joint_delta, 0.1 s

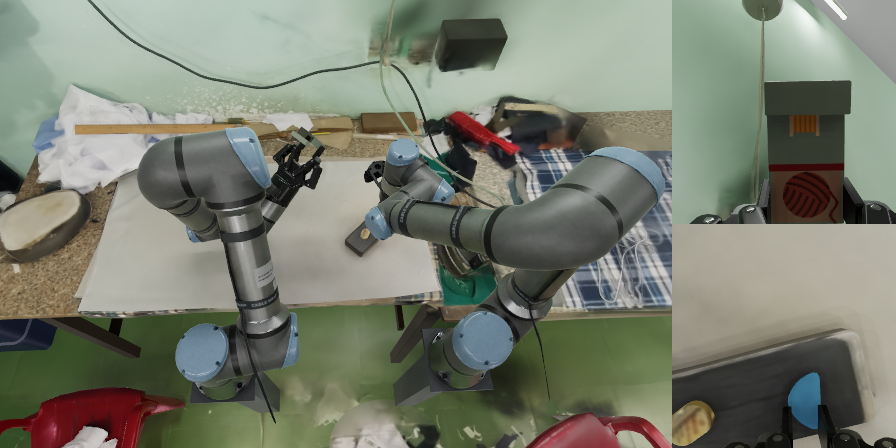R joints -54 -97 -129 -44 90 6, 420 -161 52, 0 0 -100, 50 -86 0, 21. L joints -81 -128 -127 121 45 -37, 467 55 343, 60 -62 51, -72 -69 1, 48. Camera -186 36 1078, 50 -3 -87, -4 -100 1

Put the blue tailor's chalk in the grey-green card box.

R499534596337509566479 L500500500500500500459
